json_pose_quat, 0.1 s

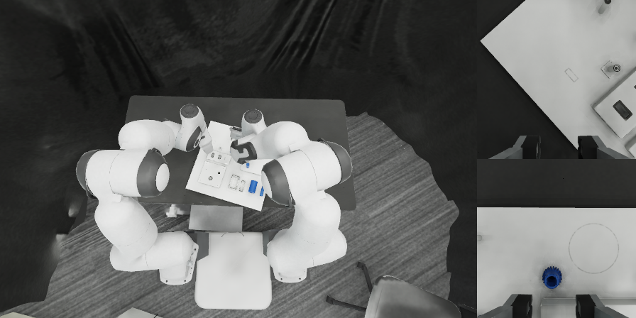R 480 -94 71, 1 0 -100, -31 -95 0, 32. L 499 148 79, 0 0 -100, -86 -51 0, 28. Camera 39 -43 1177, 31 1 -95, -2 -100 -1
{"right": {"position": [0.480, -0.094, 0.071], "rotation": [0.001, 0.988, -0.155, 0.006], "gripper": 0.032}, "left": {"position": [0.499, 0.148, 0.079], "rotation": [0.001, -0.868, 0.496, 0.001], "gripper": 0.028}}

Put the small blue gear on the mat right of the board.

{"right": {"position": [0.481, -0.093, 0.063], "rotation": [0.001, 0.988, -0.155, 0.004]}, "left": {"position": [0.498, 0.148, 0.079], "gripper": 0.029}}
